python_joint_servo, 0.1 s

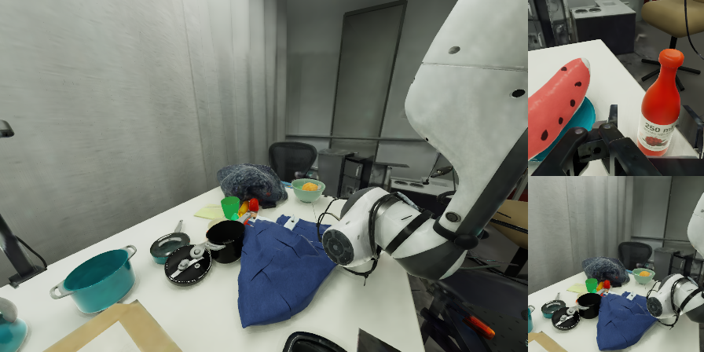R joints 20 31 -24 -138 -61 115 -18, 335 -249 46, -35 -87 -34, -93 37 0, 60. Camera 429 357 410, 50 -80 -33, -85 -53 -1
arm.servo_j([0.345, 0.541, -0.416, -2.406, -1.067, 2.010, -0.306])
arm.gripper.move(0.060)

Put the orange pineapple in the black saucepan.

arm.servo_j([0.345, 0.531, -0.417, -2.414, -1.071, 2.012, -0.308])
